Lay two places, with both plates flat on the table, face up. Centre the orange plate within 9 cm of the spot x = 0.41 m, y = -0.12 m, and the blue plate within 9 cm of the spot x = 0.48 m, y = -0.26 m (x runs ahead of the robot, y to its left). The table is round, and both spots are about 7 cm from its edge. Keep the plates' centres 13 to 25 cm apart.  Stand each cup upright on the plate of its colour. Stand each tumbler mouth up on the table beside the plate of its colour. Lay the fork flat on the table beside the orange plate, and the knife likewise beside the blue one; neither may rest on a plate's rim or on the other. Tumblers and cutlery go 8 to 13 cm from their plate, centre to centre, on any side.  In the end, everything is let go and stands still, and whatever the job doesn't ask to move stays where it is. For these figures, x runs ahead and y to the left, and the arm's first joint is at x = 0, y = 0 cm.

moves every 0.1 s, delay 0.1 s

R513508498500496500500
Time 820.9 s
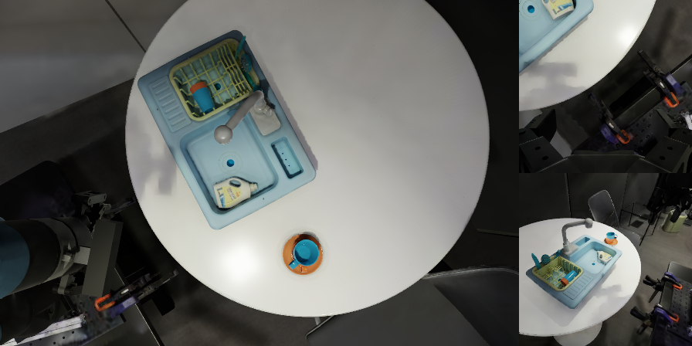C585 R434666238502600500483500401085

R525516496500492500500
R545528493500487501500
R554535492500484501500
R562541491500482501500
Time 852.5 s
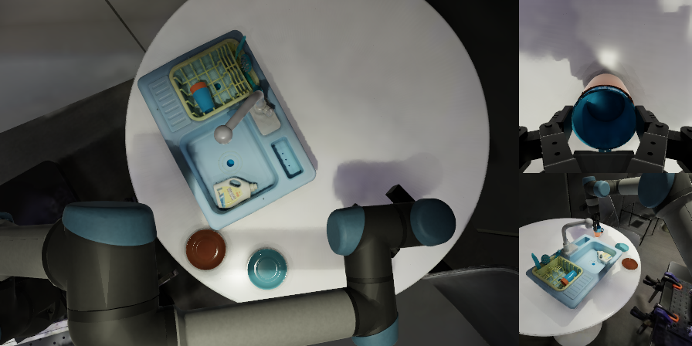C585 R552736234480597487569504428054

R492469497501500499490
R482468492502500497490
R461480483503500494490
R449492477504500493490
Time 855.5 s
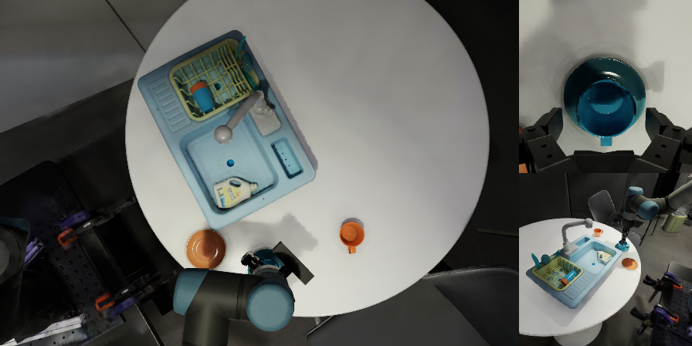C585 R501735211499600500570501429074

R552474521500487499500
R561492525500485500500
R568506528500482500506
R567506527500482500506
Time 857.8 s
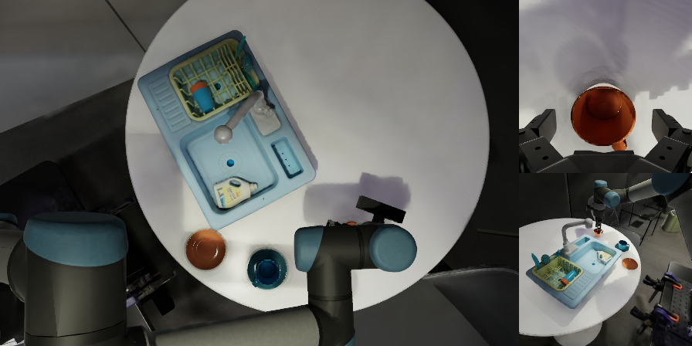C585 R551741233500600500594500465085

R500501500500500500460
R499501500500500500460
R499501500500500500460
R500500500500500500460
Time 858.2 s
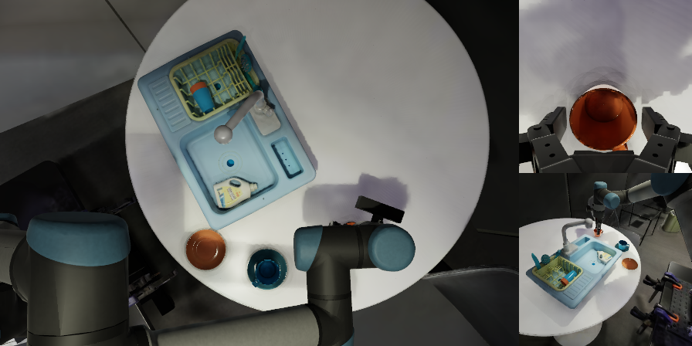C585 R551742233500600500594500465061

R500500500500500500460
R500500500500500500460
R500500500500500500460
hold
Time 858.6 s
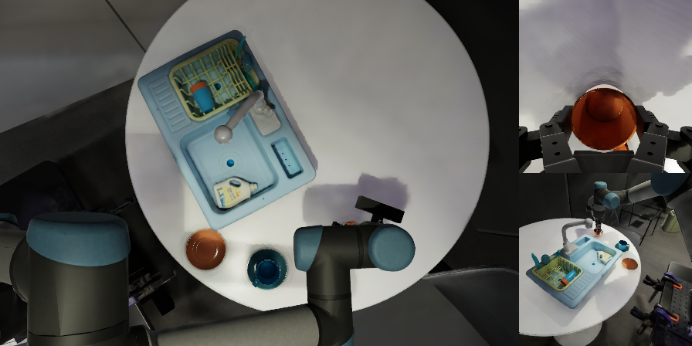C585 R551742233500600500594500465054

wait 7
R499487500
R498474500
R481460498
R465456496
R445462493
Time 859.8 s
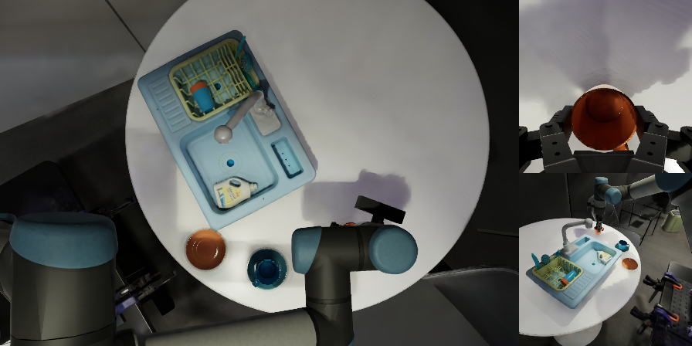C585 R547734232499600500594501465054

R439471491
R433478490
R434479490
R433481491
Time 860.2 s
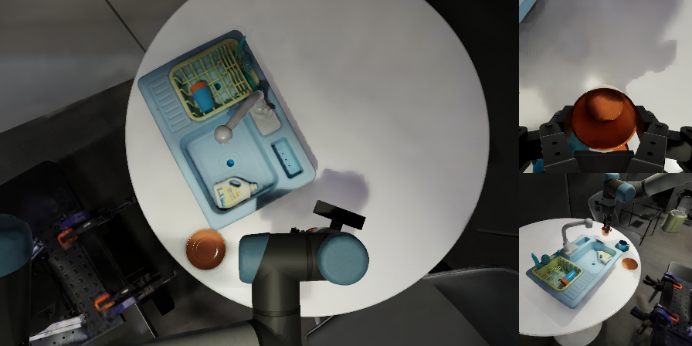C585 R525725230499600500594501465054

R433483490
R432486490
R432487490
R431490491
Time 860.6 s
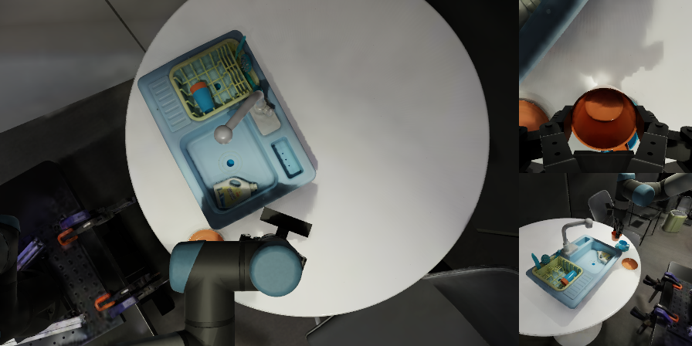C585 R500720227499600500594501465054

R431492490
R432501490
R434509490
R452529493
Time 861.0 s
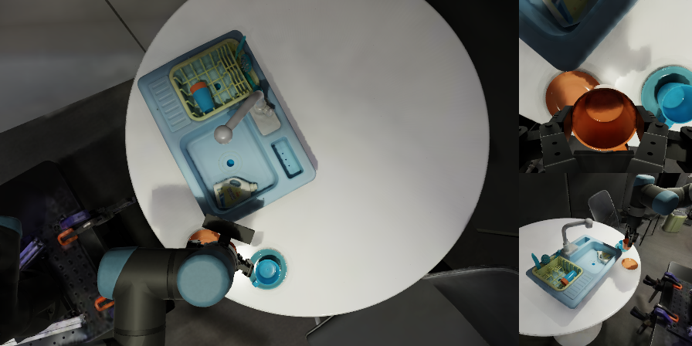C585 R471721224499600500594501465054

R470544495
R490546498
R496537498
R501524499
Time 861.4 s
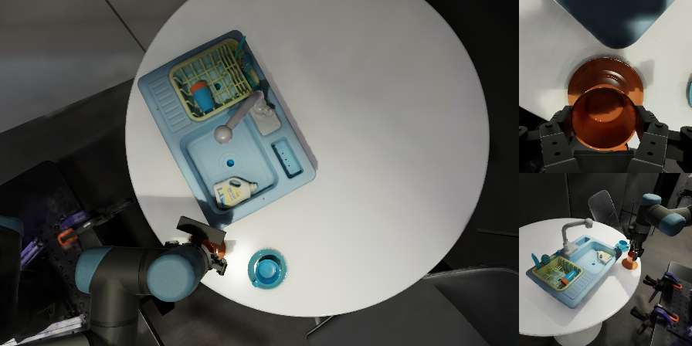C585 R464734223500600500594500465054

R500519499
R500511499
R500506499
R500502499
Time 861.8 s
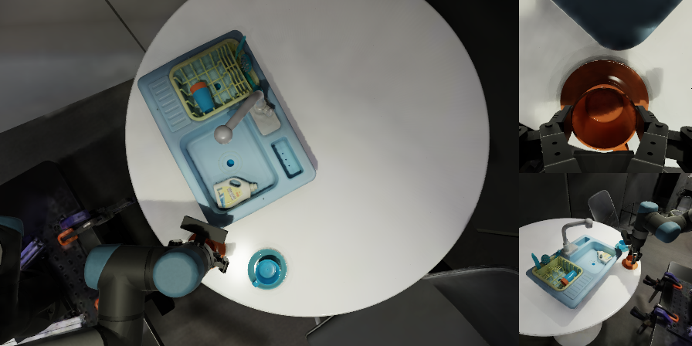C585 R464740223500600500594500465054

hold
R500501499500500500520
R500500499500500500520
R500500499500500500520
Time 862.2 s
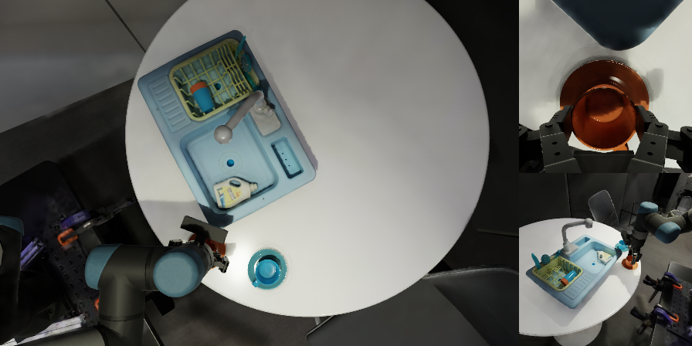C585 R464741223500600500594500465057

R500499499500500500513
R500499500
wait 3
R500485500
R500470500
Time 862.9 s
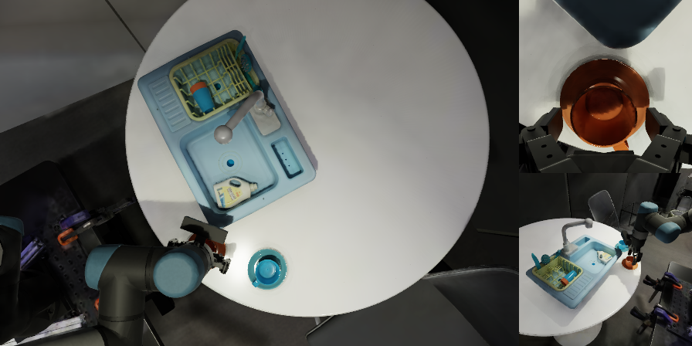C585 R464740223499600500594501465074

R493453512498498501500
R486447524497495502500
R474453544494490504492
R468462553493487505492
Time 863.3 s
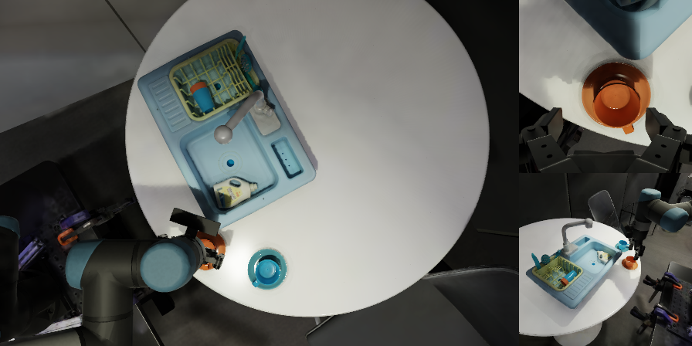C585 R460725228497600498595502469073

R467472563491485506493
R470473564492485505500
R478476568491484506493
R482479570491484506493
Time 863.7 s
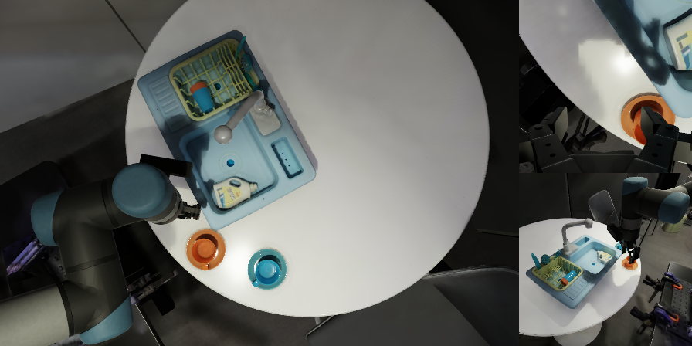C585 R449714250491599487599507486065

R493484573490484507494
R498487574491484507500
R510492574491484507493
R515495573491484507493
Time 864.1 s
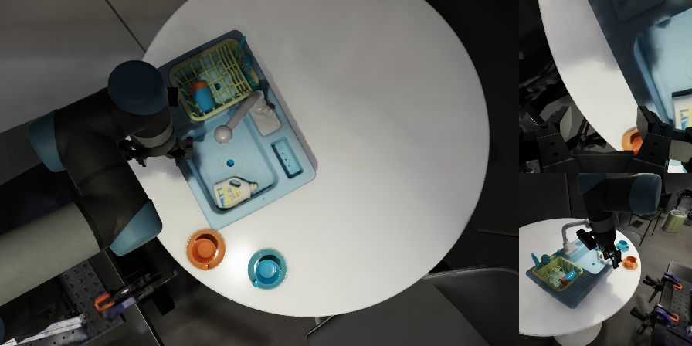C585 R447708276487595473599515505059

R524500572491485507494
R527502570491485507500
R532505568492485506494
R534506567492485506494
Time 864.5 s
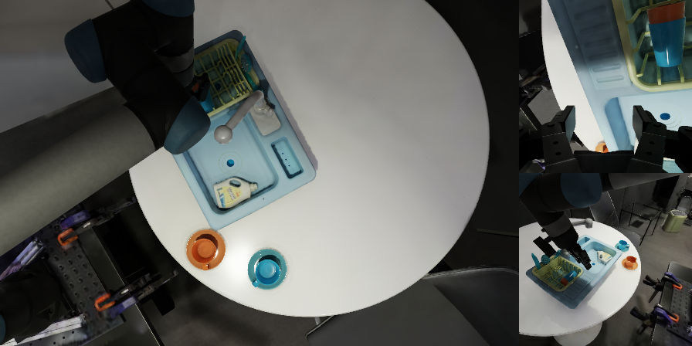C585 R455707301485591460595525521051

R534511564492486506495
R533515562492486506500
R519524534494491504500
R507529507497495502500
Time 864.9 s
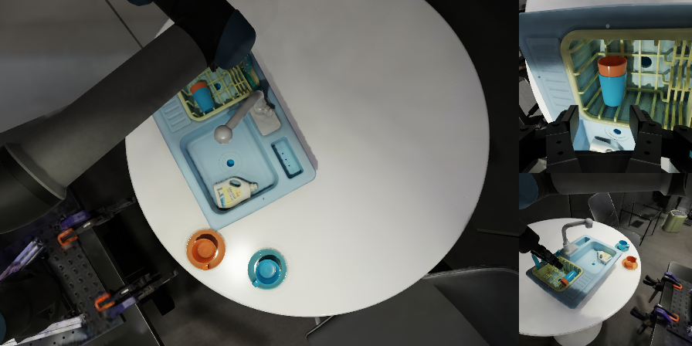C585 R468710324486585450588534534046

R498522491
R500509497
hold
hold
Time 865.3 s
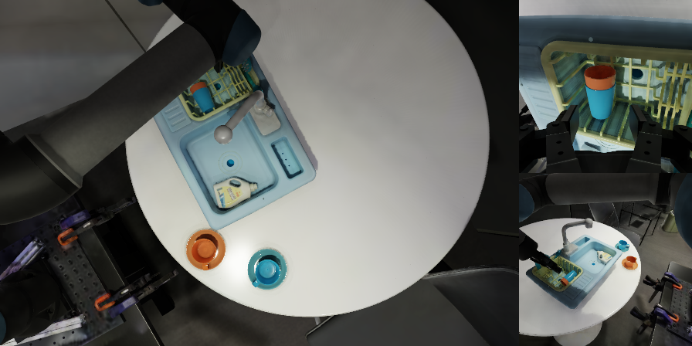C585 R468717323487584448586536535046

hold
R497511493500499500500
R493521486500497500500
R492528481
R495526483
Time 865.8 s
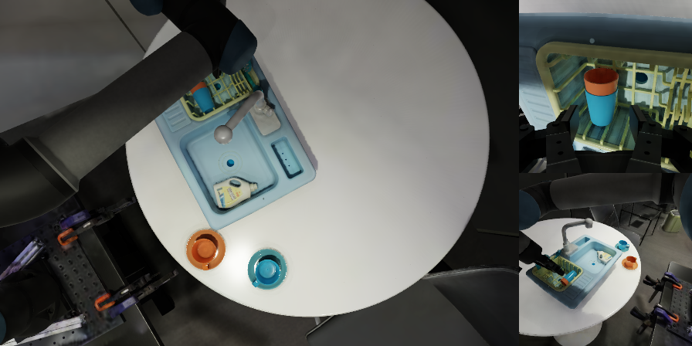C585 R466723319488584447585536538046

R497522485
R498518487
R499511491
R500508493
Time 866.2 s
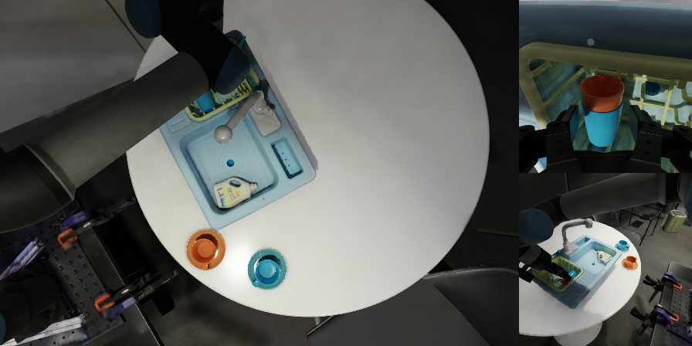C585 R465731315488584447585536538046

R500503496
R500501497
hold
R501499499
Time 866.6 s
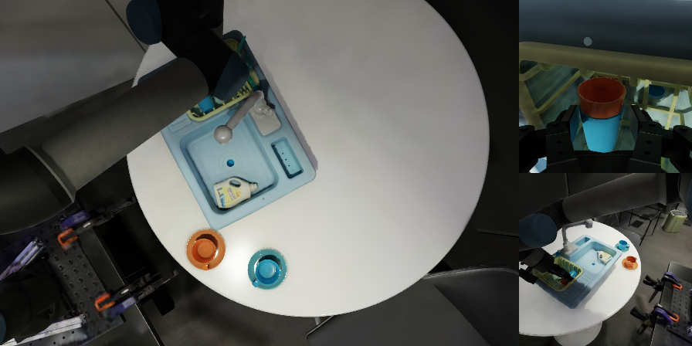C585 R465733314488584447585536538046

R501498499500500500460
R501498499500500500460
R500498500500500500460
R501498500501500499463
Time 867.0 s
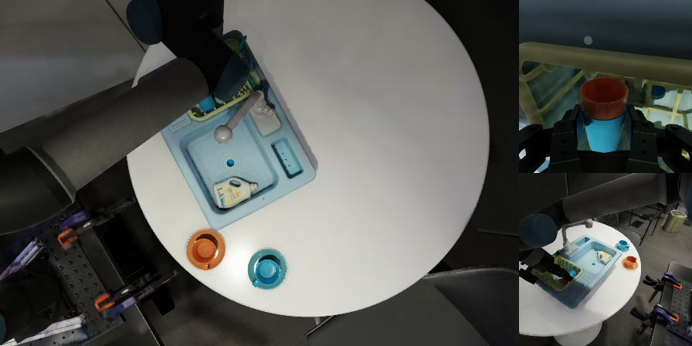C585 R465733314488584447585536538037

R500499500500500499463
R500499500500500500463
hold
hold
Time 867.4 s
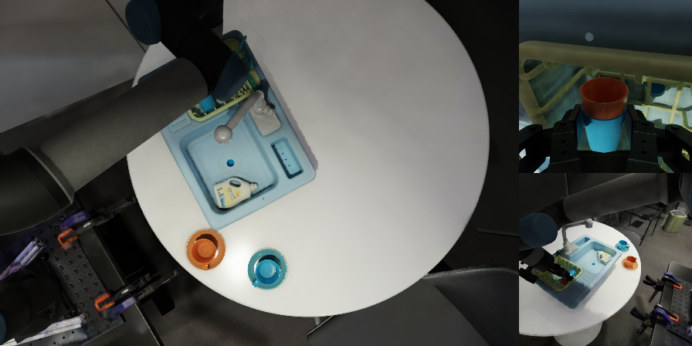C585 R465732314488584447585536538037

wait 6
R500498500
R500495500501500500490
R500491501507500503490
R499488501513500506490
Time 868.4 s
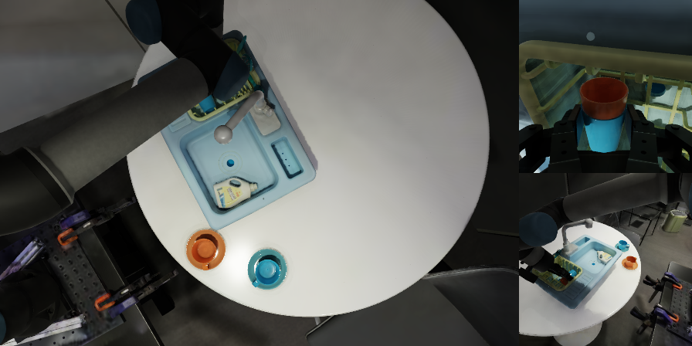C585 R465732314488585448585536538037

R500482502522500511490
R500477503527500514490
R503462504529500515490
R504452504526500513490
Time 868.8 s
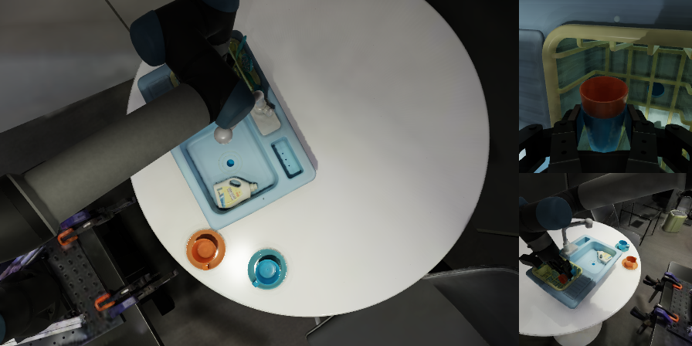C585 R465726315475593472580536548037

R509436500520500509490
R513428497515500507490
R520423491512500506490
R523425487512500506490
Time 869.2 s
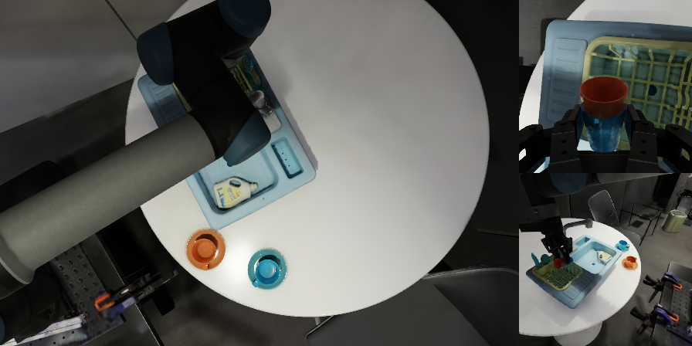C585 R468705314463593494576534556037

R525427482513500506490
R526427481514500506490
R529431476515499507490
R531434472517499508490
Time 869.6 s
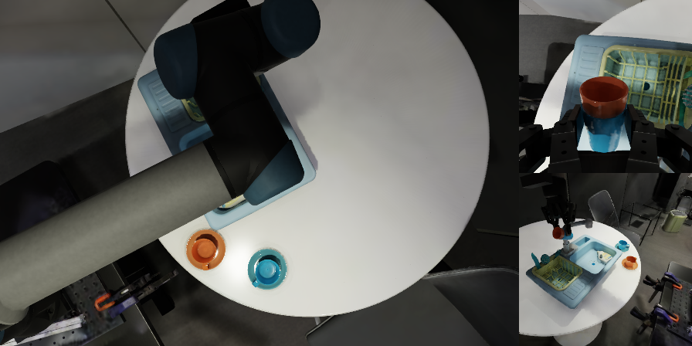C585 R477680308455589509573531561037

R535452460519499509490
R538466451521500511490
R538496443521500511490
R535515442520500511490
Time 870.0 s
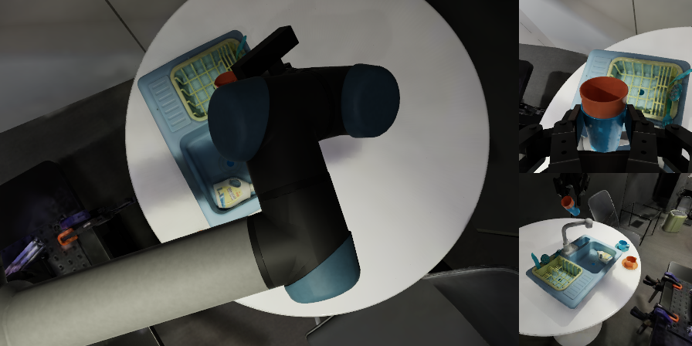C585 R489664294444578528569524568037

R529537444517499509490
R525544447515499508490
R522551450514500507490
R521553451513500507490
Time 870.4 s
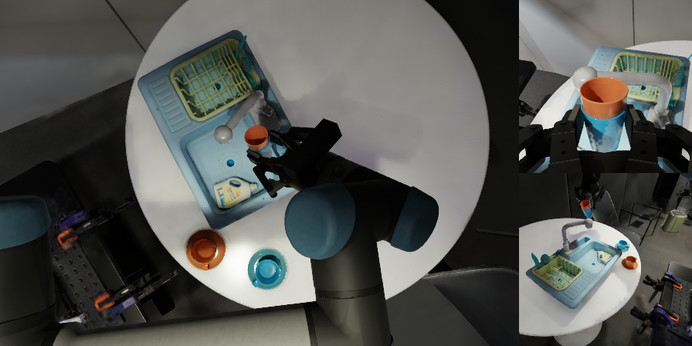C585 R499676274436564543566517573037

R521553452513500507490
R521553452513499507490
R521553451513500507490
R521553451513500507490
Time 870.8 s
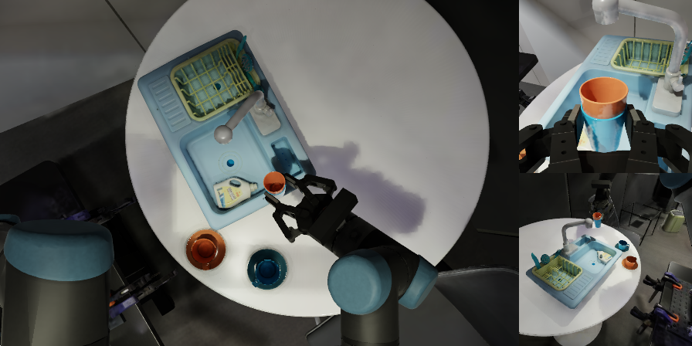C585 R507695257431550552564510576037

R521552451513500507490
R521552451513500507490
R518552456511500506490
R516553461510500505490
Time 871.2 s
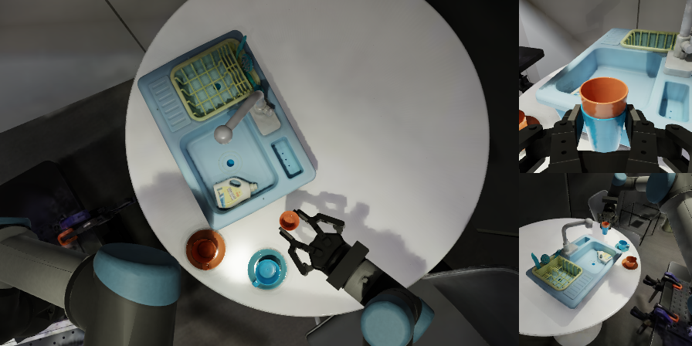C585 R514715239427535559564503577037

R510550476506499503490
R506548486504500502490
R501539496
R501532498
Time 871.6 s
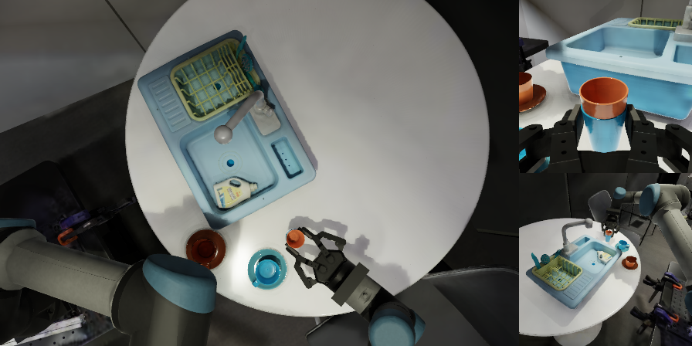C585 R517732231426527561563500577037

R501521499
R500516499
R500509500
R500505500
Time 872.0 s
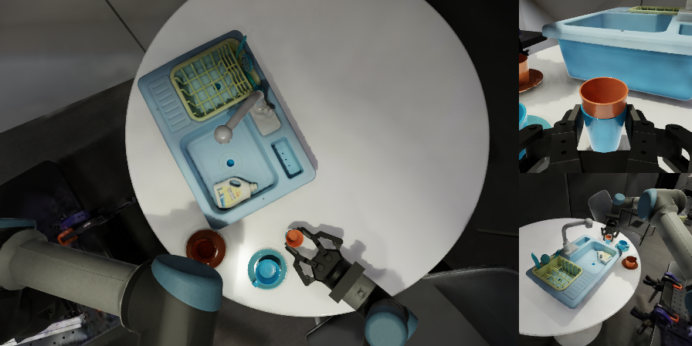C585 R517740231426527561564500577037

R500502500
hold
R500501499500500500521
R500501499500500500521
